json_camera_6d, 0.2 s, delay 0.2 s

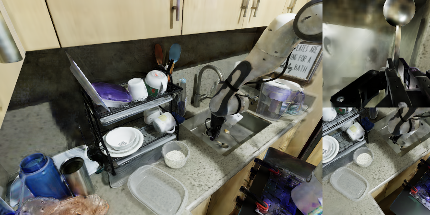R 303 179 922, -5 89 46, -73 28 -63, 11. Camera 659, -1 -85 -52
{"arm": {"position": [0.303, 0.179, 0.922], "rotation": [0.685, 0.369, -0.628, -0.727, 0.282, -0.626], "gripper": 0.011}}

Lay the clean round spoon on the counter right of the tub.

{"arm": {"position": [0.270, 0.192, 0.858], "rotation": [0.732, 0.340, -0.590, -0.679, 0.308, -0.666], "gripper": 0.000}}
